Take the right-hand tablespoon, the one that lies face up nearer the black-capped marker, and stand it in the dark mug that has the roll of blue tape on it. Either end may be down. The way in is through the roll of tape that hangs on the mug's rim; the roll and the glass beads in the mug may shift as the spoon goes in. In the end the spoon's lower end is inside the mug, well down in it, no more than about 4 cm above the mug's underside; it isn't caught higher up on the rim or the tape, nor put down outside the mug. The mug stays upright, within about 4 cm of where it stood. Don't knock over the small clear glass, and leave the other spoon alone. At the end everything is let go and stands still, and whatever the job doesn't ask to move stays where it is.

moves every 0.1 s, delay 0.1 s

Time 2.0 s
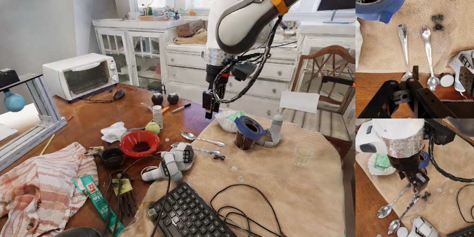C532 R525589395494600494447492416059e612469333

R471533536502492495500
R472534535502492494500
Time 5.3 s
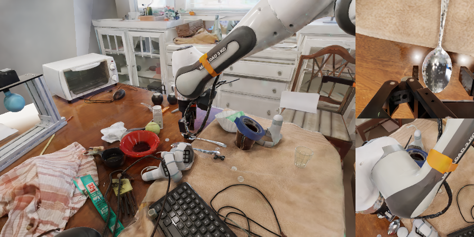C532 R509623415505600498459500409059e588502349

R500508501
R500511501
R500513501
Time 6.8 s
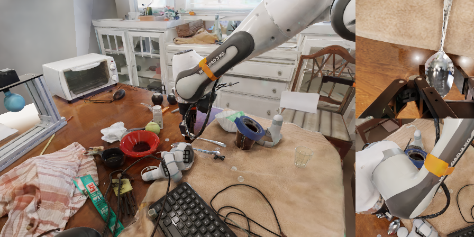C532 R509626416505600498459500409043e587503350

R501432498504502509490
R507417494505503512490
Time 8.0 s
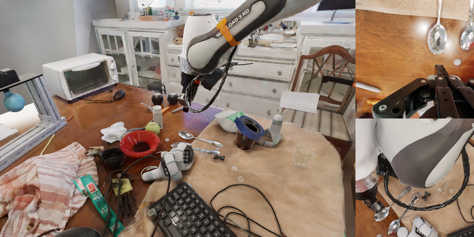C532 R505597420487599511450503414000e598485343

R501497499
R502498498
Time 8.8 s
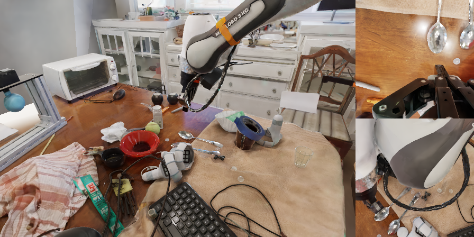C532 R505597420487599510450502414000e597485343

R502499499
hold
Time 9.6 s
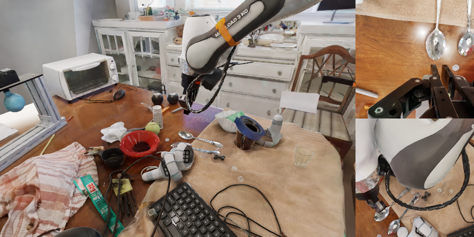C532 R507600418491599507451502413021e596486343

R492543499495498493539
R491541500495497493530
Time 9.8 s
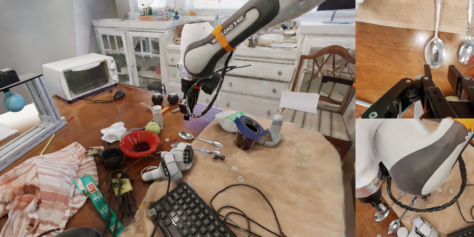C532 R508606417495600504452501412039e594489345

R490534502497498495521
R490529503497498496512
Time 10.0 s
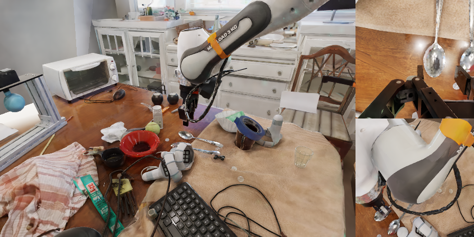C532 R508611416499600502453501412057e592493346

R490525503497498497500
R491522503498499497500
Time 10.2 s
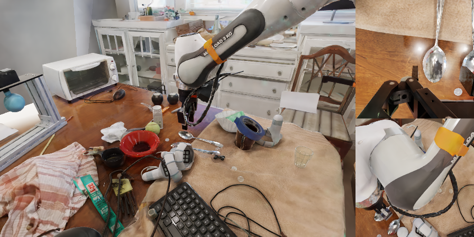C532 R508614416501600500454501411060e590496347

R492519503498499498500
R493518503498499498500
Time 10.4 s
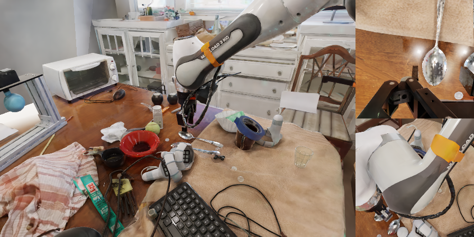C532 R507616416503600499455500411060e589498348

R493517503
R493517503498500498500
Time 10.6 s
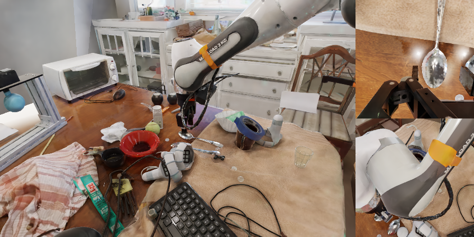C532 R507617416504600498455500411060e588500348

R494517503
R494515504
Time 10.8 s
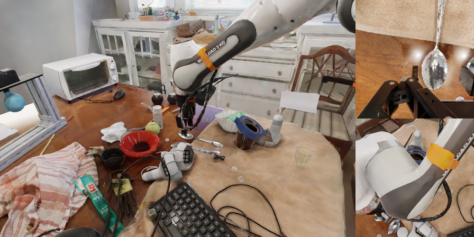C532 R507619416505600497455500411060e588501348

R494513504
R495510504
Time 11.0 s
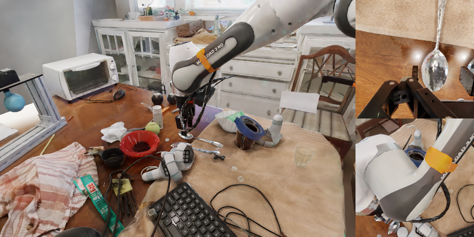C532 R507620416506600497455500410060e587502349

R495508503
R496507503
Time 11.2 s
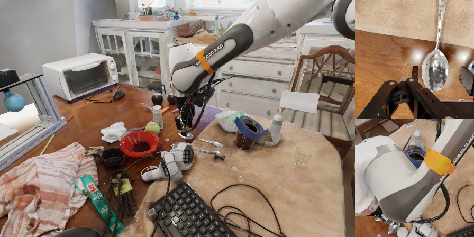C532 R506620416506600497456500410060e587503349

R497507503
R498505503
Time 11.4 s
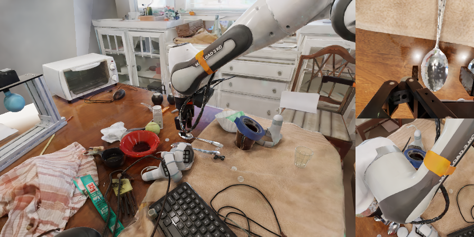C532 R506621416505600497456499410060e587504349

R499503503
R500501502
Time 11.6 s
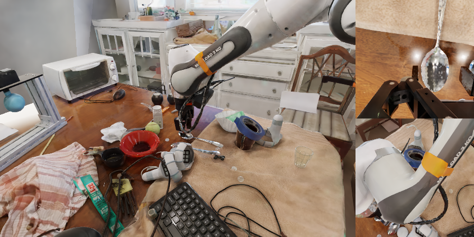C532 R505622416505600496455499411060e587505350

hold
hold
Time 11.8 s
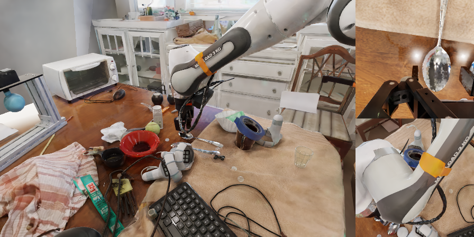C532 R505622417504600496455498411060e587505350

hold
R502499500
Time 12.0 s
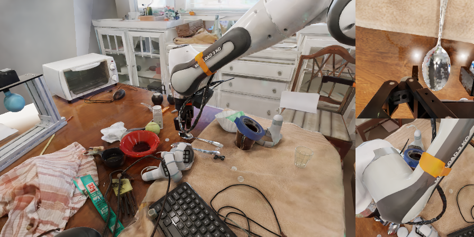C532 R505622417504600496455499411060e587505350

R502499500
R502499500
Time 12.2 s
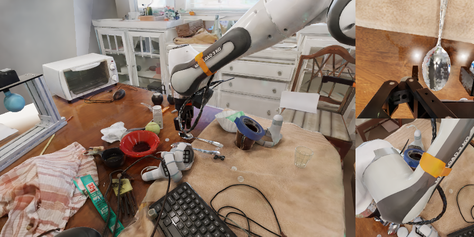C532 R505622417505600496455499411060e587505350

hold
hold
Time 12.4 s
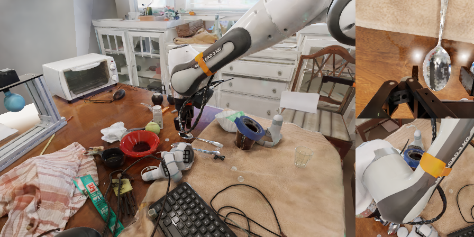C532 R505622417505600497455499411060e587505350

hold
R500504499
R500508500
R500511500
R499514500
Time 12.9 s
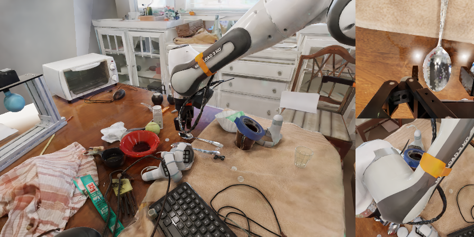C532 R506623417505600496455499411060e587505350

R498515501
R497512502
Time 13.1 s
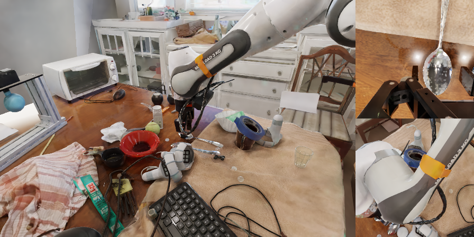C532 R506624416506600496455499411060e586506351

R496511503
R494511503
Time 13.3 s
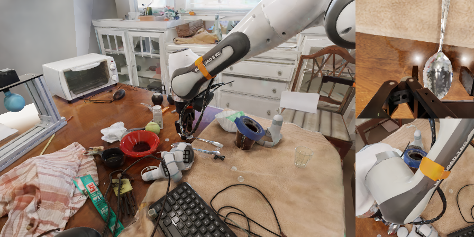C532 R507626416507600496455499411060e586507351

R494509504
R493508504
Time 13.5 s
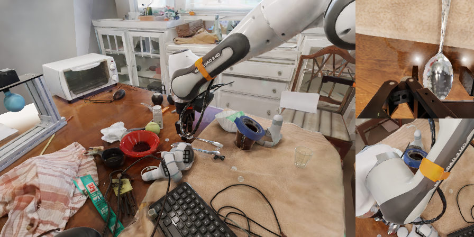C532 R507626416507600495455499411060e586507351

R493507505
R493506505
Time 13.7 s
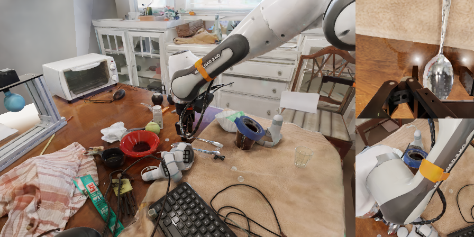C532 R507627416507600495455499411060e586507351

R493505505501500502460
R494505504501500502460
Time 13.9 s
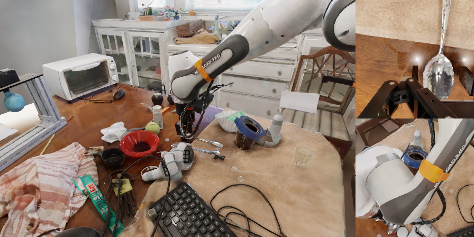C532 R506627416507600496455499411057e586508351

R495504504501500501460
R496503502501500501460
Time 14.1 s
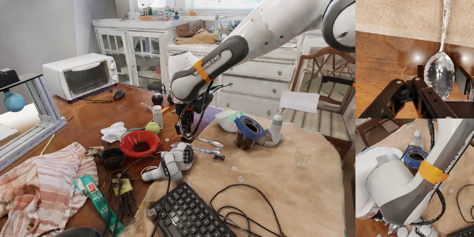C532 R506627416506600496455499411043e586508351

R498503501500500501460
R499503501500500500460
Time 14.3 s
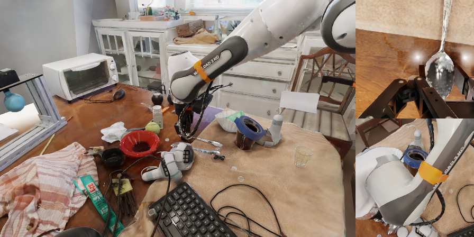C532 R505627417506600497455499411043e585509351

R499503500500500500460
R500503500
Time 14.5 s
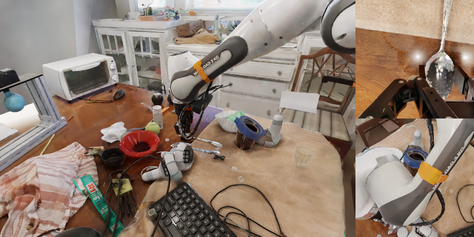C532 R505627417505600497455499411043e585509351

R500503500
R501503500
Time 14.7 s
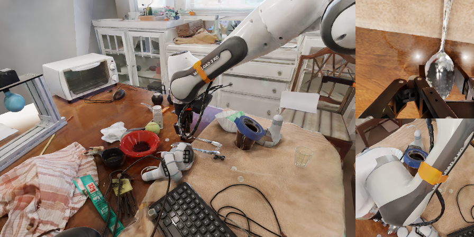C532 R505627417505600497455500411043e585509351

R501503499
R501503499
R501503499
R501502499
R501502499
R501502499
R501502499
R501502499
R501502499
R501502499
R501502499
R501502499
R501502499
R501502499
R501495499
R501488499500500501490
R501472499501500503490
R502456499502500504490
R504435498504501508490
